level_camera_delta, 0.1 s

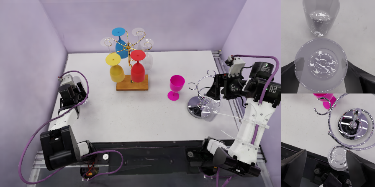R 312 621 399, -34 68 65, 94 21 28, 72. L -382 839 533, -24 48 84, 93 -12 34, 67. Camera 954, -2 84 53, 100 2 0

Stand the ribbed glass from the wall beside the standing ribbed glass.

R510513488496493492501 L469496509497497513459
